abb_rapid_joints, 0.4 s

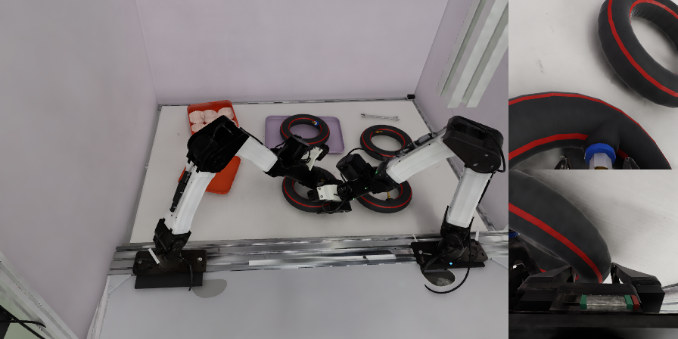R joints 58 96 39 9 -10 -44, 178 -52 29, 18 64 -74, -92 -15 -36, 43. L joints -55 122 71 12 19 -14, 263 -77 47, 15 -79 -60, -81 -44 38, 31. Camera -560 187 939, 71 -3 -71, -4 -100 0
T_ROB_R: MoveAbsJ [58.4,95.8,38.7,9.0,-9.9,-43.7], vmax, fine, tool0;
T_ROB_R: g_MoveTo 43.4;
T_ROB_L: MoveAbsJ [-55.2,121.6,70.9,12.4,18.8,-13.5], vmax, fine, tool0;
T_ROB_L: g_MoveTo 31.2;

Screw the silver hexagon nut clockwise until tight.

T_ROB_R: MoveAbsJ [58.3,96.0,39.0,7.8,-10.3,-44.0], vmax, fine, tool0;
T_ROB_R: g_MoveTo 34.5;
T_ROB_L: MoveAbsJ [-55.0,122.1,70.9,13.4,21.5,-76.0], vmax, fine, tool0;
T_ROB_L: g_MoveTo 23.3;
